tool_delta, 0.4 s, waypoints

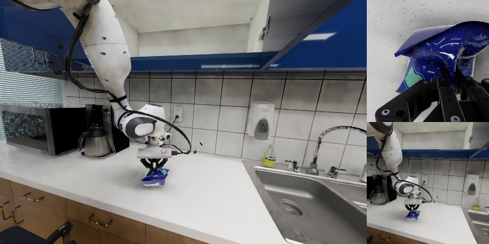R -128 355 544, -2 99 15, -98 0 -18, 13. Camera 409, 1 16 99, 100 -6 0

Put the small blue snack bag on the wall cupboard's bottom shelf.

R500500500500500500506
